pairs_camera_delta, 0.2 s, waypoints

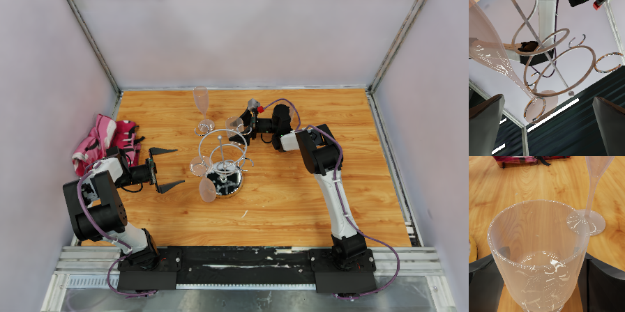R -6 -98 1103, -100 -3 1, 3 -83 55, 67. L -184 33 904, 92 -20 35, -21 -98 -1, 93. Camera 968, -2 -51 -86

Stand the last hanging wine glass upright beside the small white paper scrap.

R: position x=-4 y=-10 z=+12 rotation rx=+1.8 ry=+0.7 rz=+5.3 grip=-41 | L: position x=+2 y=+3 z=-19 rotation rx=-21.9 ry=+9.4 rz=-11.5 grip=+1
